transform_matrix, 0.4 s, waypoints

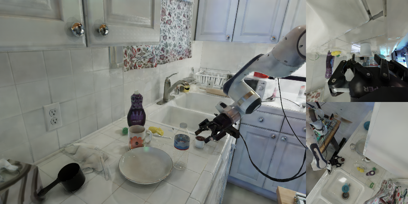R 498 -270 50, 59 64 -49, -73 68 0, 73. Camera 384 535 509, 40 -85 -34, -90 -44 3
matrix: -0.332 -0.732 0.594 0.498 -0.359 0.681 0.639 -0.270 -0.872 -0.001 -0.489 0.050; gripper: 0.073

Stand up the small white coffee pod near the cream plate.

matrix: -0.341 -0.730 0.592 0.484 -0.360 0.684 0.635 -0.285 -0.868 0.003 -0.496 0.085; gripper: 0.075
